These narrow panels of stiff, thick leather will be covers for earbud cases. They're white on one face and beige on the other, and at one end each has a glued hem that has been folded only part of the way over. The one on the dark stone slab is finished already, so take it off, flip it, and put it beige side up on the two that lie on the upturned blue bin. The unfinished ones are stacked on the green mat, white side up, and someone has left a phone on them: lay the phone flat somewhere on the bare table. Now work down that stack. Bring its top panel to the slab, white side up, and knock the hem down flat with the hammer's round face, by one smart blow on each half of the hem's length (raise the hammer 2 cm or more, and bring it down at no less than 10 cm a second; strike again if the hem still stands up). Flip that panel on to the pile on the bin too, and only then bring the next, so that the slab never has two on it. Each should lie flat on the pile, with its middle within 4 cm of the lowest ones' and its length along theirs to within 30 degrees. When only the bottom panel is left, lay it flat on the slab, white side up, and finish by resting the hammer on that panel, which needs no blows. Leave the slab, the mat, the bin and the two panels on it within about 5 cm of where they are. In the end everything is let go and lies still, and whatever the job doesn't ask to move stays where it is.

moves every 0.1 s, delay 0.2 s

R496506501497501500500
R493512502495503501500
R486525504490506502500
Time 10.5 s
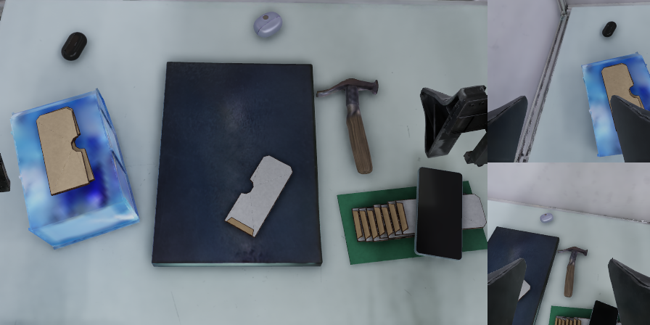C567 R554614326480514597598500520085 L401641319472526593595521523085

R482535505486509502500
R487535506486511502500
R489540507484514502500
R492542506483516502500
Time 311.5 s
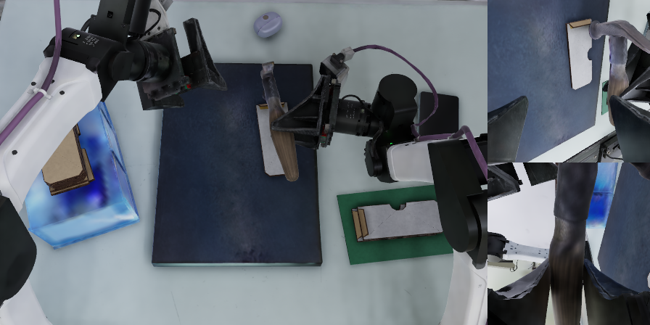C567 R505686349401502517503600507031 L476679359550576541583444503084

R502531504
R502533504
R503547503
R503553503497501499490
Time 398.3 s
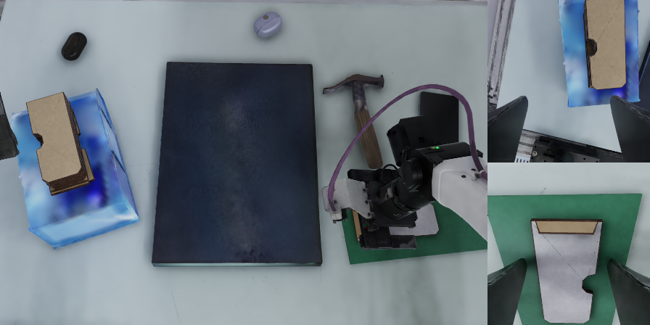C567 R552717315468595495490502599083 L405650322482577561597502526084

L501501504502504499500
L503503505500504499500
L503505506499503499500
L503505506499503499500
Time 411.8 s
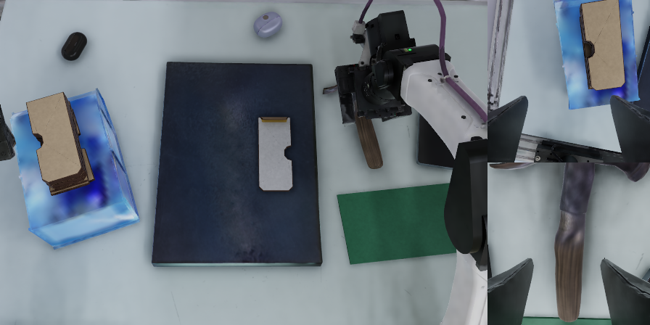C567 R551712367494594534599501515070 L405650323486576564598500521084

R501523496496500499500
R501521496496500499500
R501520496496500499500
R502519496496500499500
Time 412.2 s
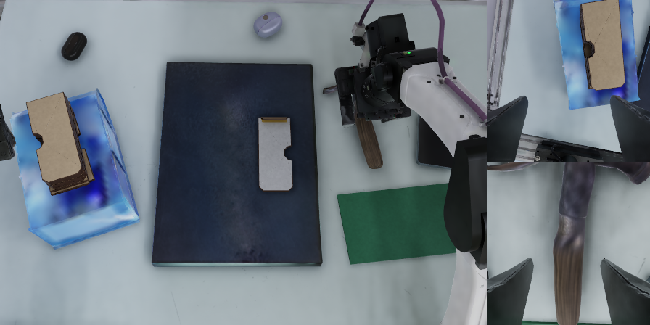C567 R551713368494594534599501515070 L405650323486576564598500521084

R502519496495500499500
R502518495496500499500
R501513496497500499500
R501504498
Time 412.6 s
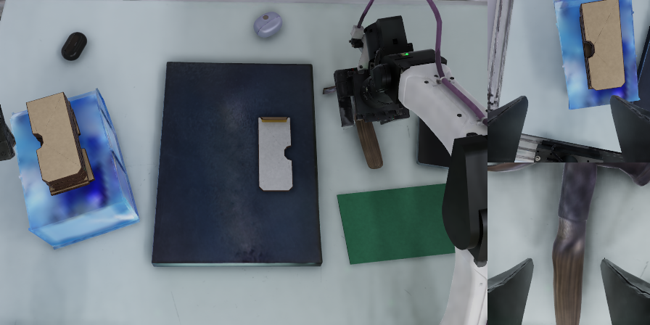C567 R551716367494594532599501515070 L405650323486576564598500521084

hold
hold
R501501499500500500460
R501501499500500500460
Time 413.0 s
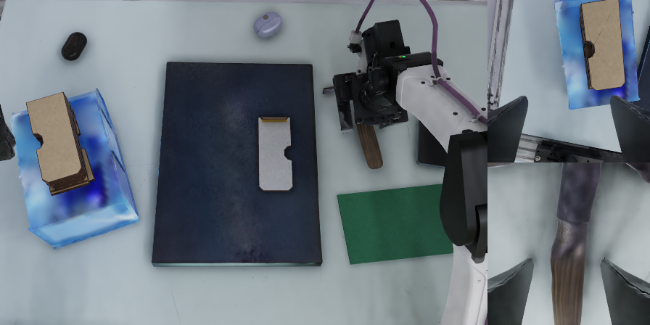C567 R551718367494595531599501515070 L405650323486576564598500521084

R500501499499500500460
R501498498499501500486
R500498498499500500487
R500499498499500500487
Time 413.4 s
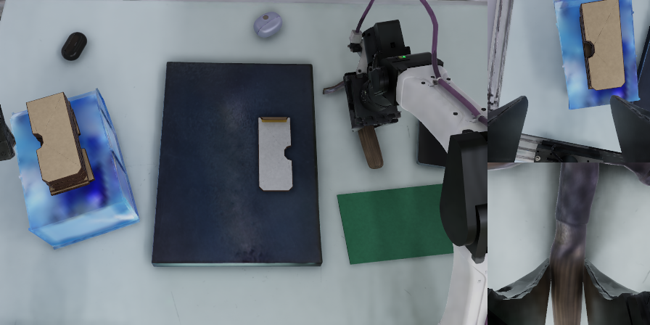C567 R552718367494595532599501515031 L405650323486576564598500521084

R500499498499500500487
R500499498
R500495498
R500491498
R499479497
R498467496
R493454493
R488443494501499501490
R477441492504497501490
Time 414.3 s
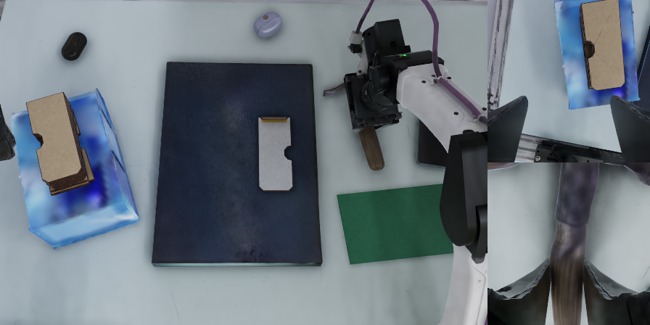C567 R552717365495596528599501515031 L405650323486576564598500521084

R466440488507494502490
R469447492509495502490
R466453489509495503490
R467463485508495503490
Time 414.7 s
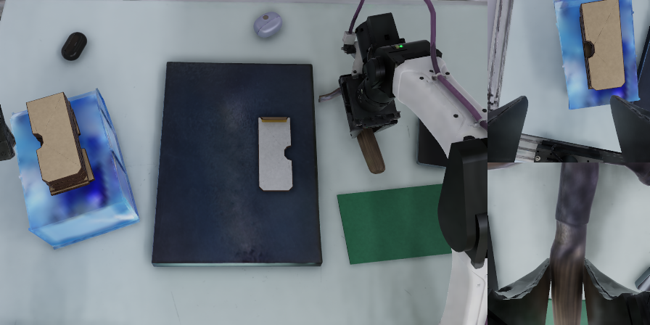C567 R547711360495597523598501520031 L405650323486576564598500521084

R471471484506496502490
R466473481506495502490
R462472482508495503490
R467471486508496503490
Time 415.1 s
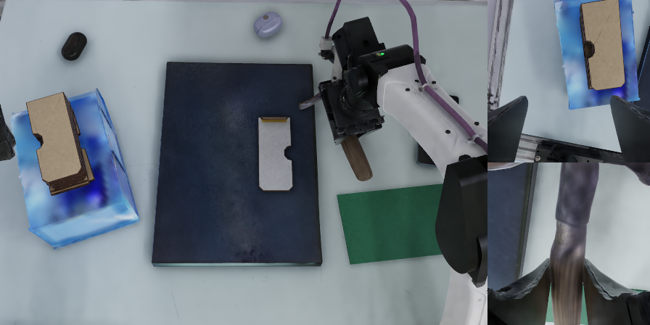C567 R539707354493597523596501527031 L405650323486576564598500521084

R465470486509496503490
R463471488510495504490
R469473489510497503490
R467475488509497503490
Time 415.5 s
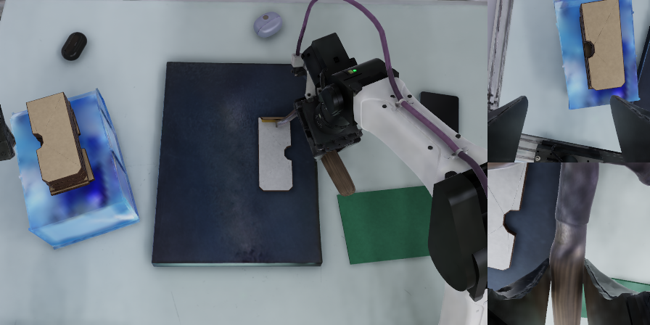C567 R529706346491597521593501536031 L405650323486576564598500521084

R469475492510498504490
R471476494510499504490
R478476498510500504490
R481476501510502504490
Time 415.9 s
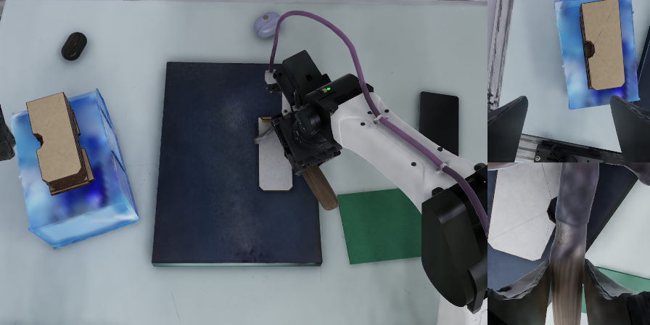C567 R520707340489598519591501542031 L405650323486576564598500521084

R483476503510503504490
R483476503510503504490
R483476502510502504490
R483476503510502505490
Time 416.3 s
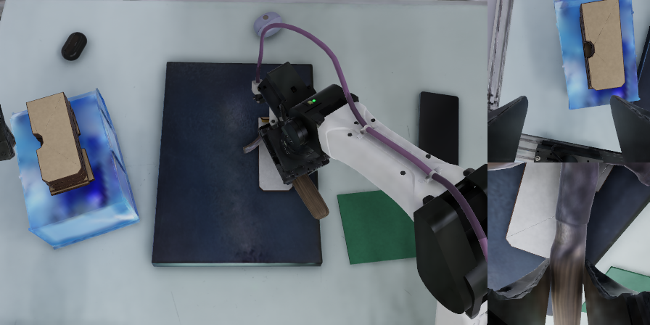C567 R516708336489598519590501544031 L405650323486576564598500521084

R486476505509503505490
R487476506509503505490
R486476505509503505490
R485477504509502504490
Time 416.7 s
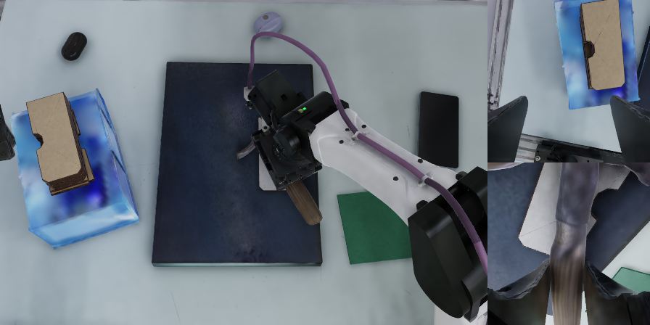C567 R513708334489597520590501544031 L405650323486576564598500521084

R487477505509502504490
R489477506509502504490
R492477508509503504490
R494476509509503504490
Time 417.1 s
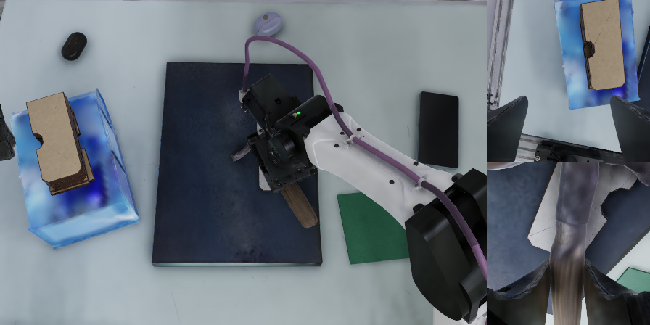C567 R511708333489597520589501545031 L405650323486576564598500521084

R494476509509503504490
R494476509509503504490
R494478509508502504490
R494483507506502503490
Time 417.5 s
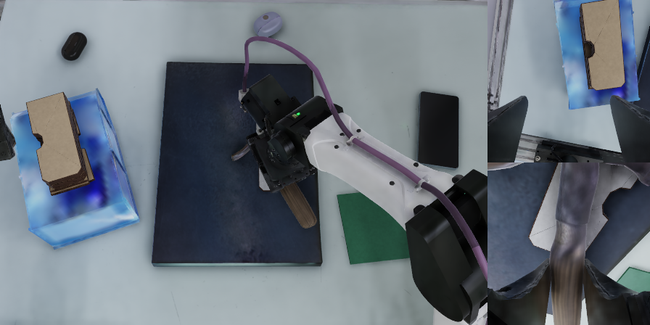C567 R511708333489597521590501544031 L405650323486576564598500521084

R496491505503501502490
R498499503
R498501502
R498501502
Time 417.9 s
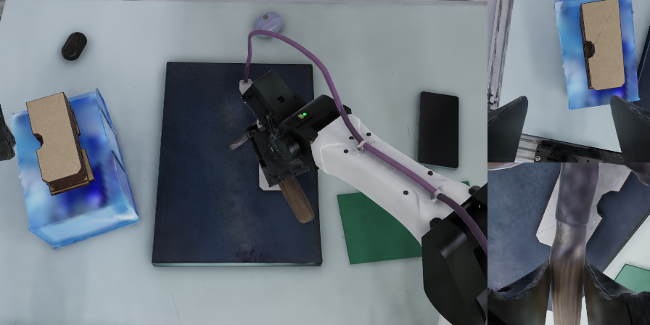C567 R509702335486595528591501542031 L405650323486576564598500521084

R499501502
R498501502
R498501502
R499501502
R500502501
R501504499
R501504499
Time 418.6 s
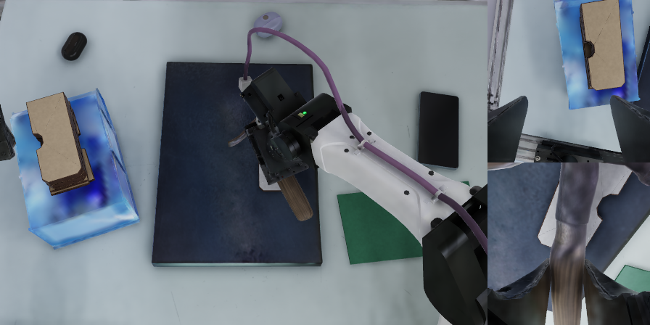C567 R509701336486595529591501542031 L405650323486576564598500521084

R501504499
R501508499
R500510498
R500513498
R500515498
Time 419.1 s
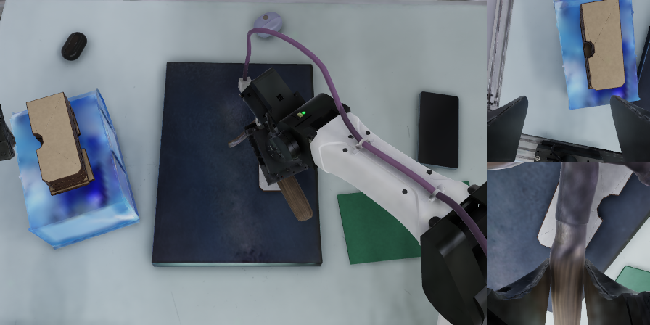C567 R509702336486595528591501542031 L405650323486576564598500521084

R501517497
R502516495
R502516494
R502516495
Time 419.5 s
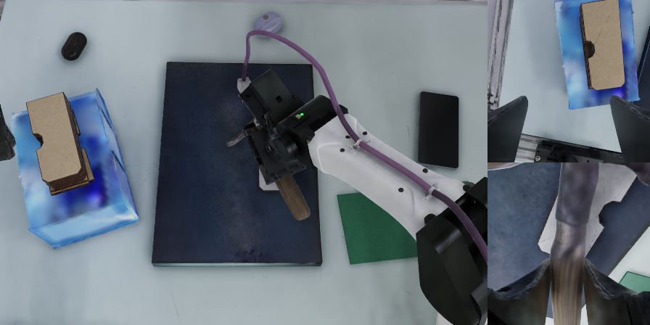C567 R508704337485595529591501542031 L405650323486576564598500521084

R502515495
R503515494
R503515494
R503512494
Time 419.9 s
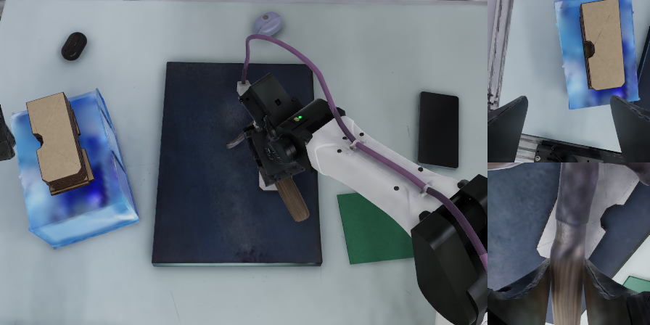C567 R508706337485595529591501542031 L405650323486576564598500521084

R503511494
R503509494
R503509494
R503509493
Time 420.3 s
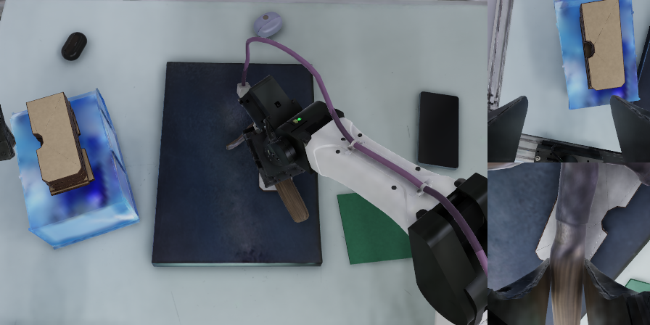C567 R508708337485594529591501542031 L405650323486576564598500521084

R503509493
R503507494
R502504496
R500501498
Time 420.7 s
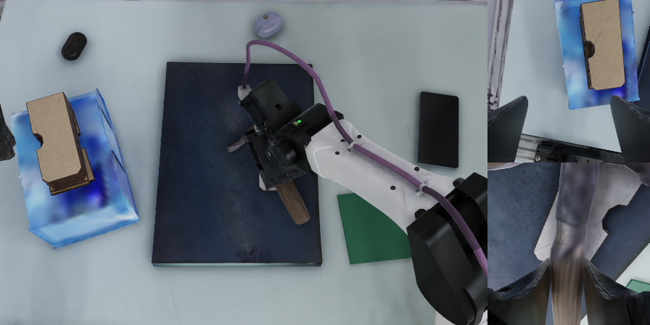C567 R509709336486595528591501542031 L405650323486576564598500521084

hold
hold
hold
hold
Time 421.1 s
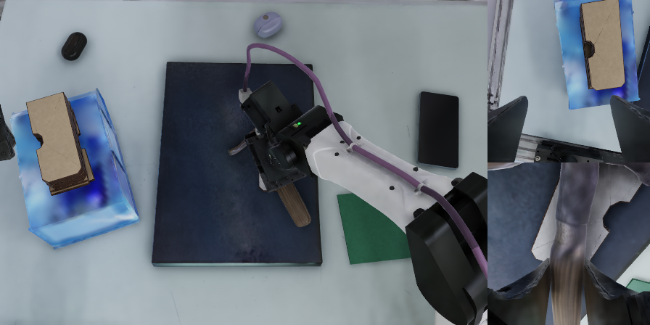C567 R509710335486595528591501542031 L405650323486576564598500521084

hold
R500499500500500500539
R500499500500500500539
R500500499500500500532
R501500498
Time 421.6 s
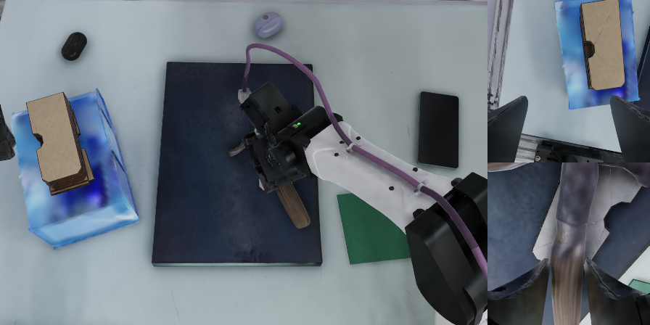C567 R509710336486595528591501542052 L405650323486576564598500521084

R502495497
R502489497
R503476497
R503462498
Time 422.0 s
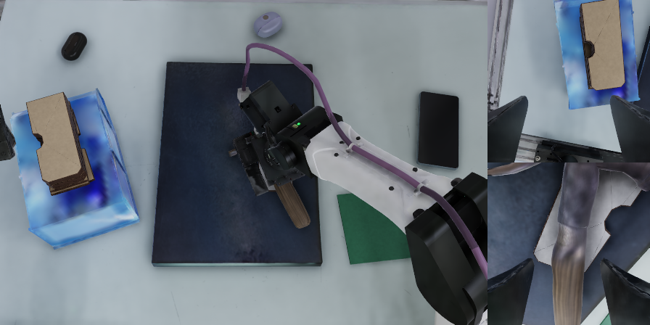C567 R508710336486595529591501542069 L405650323486576564598500521084

R511451497
R522446493
R536453488
R544460486
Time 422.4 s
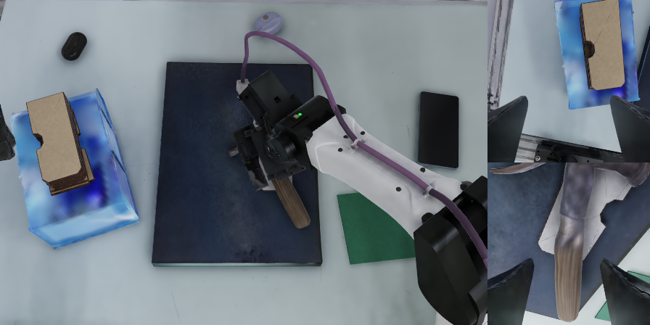C567 R508702336486595529591501542069 L405650323486576564598500521084

R548469486
R550478482497498497500
R549482479496497497500
R548483480496496497500
